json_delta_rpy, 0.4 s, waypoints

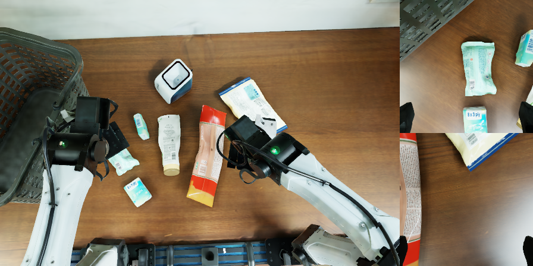R 235 -128 160, 32 -10 -94, -20 -98 3, 97. L 261 269 215, 34 23 -91, 52 -86 -2, 89. Camera 15 30 919, 36 -2 -93, -5 -100 0

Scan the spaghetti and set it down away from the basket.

{"right": {"position": {"x": 7.6, "y": 109.1, "z": -51.3}, "rotation": {"roll": 2.1, "pitch": 5.6, "yaw": -4.1}}, "left": {"position": {"x": -41.1, "y": 48.7, "z": 113.4}, "rotation": {"roll": 9.4, "pitch": -16.5, "yaw": -8.7}}}
